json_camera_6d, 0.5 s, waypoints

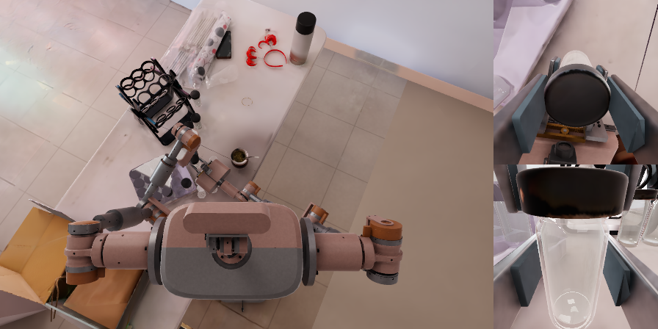R -242 -14 1385, -77 -58 27, 64 -73 25, 39. L -244 -28 1345, 1 34 94, 47 -83 29, 43. Camera 1355, -1 -33 -94
{"right": {"position": [-0.242, -0.014, 1.385], "rotation": [-0.047, -0.364, -0.930, 0.636, -0.729, 0.253], "gripper": 0.039}, "left": {"position": [-0.244, -0.028, 1.345], "rotation": [-0.880, -0.443, 0.170, 0.474, -0.831, 0.290], "gripper": 0.043}}

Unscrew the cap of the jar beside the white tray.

{"right": {"position": [-0.242, -0.014, 1.384], "rotation": [-0.047, -0.364, -0.930, 0.636, -0.729, 0.253], "gripper": 0.000}, "left": {"position": [-0.236, -0.056, 1.320], "rotation": [-0.852, -0.489, 0.190, 0.524, -0.805, 0.279], "gripper": 0.000}}
